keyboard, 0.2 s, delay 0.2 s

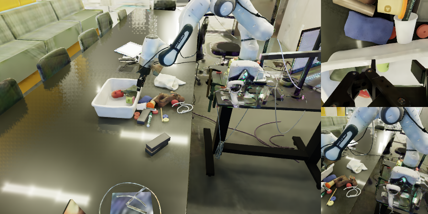R -132 695 1204, -26 97 0, -23 -6 -97, 63. Camera 833, 0 58 82, 100 0 0

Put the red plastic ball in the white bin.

> d53 f9 s6 e5 l1
